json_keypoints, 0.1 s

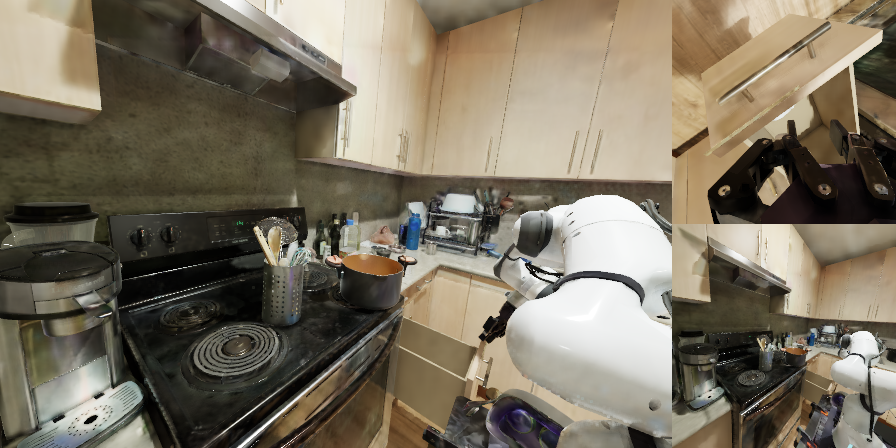R 665 147 411, -20 46 -87, -79 44 42, 42. Camera -376 149 967, 80 58 -17, 59 -80 6
{"arm": {"points": [689.5, 92.6, 515.0, 689.6, 133.6, 398.1, 640.5, 160.8, 424.0]}}

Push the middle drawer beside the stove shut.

{"arm": {"points": [665.4, 49.3, 523.8, 665.9, 103.5, 412.4, 625.7, 137.2, 446.0]}}
